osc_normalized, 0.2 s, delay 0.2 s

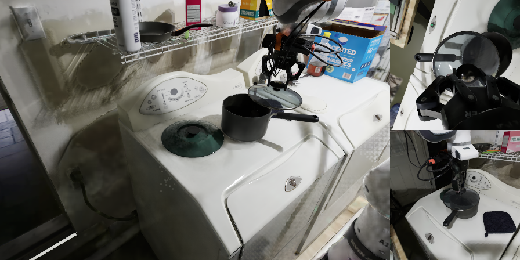R 458 -159 214, 1 2 -100, 90 44 2, 55. Camera 10 526 567, 66 -48 -58, -59 -81 1

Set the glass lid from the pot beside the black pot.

[-0.013, -0.126, -0.008, -0.006, -0.016, -0.018, 0.65]
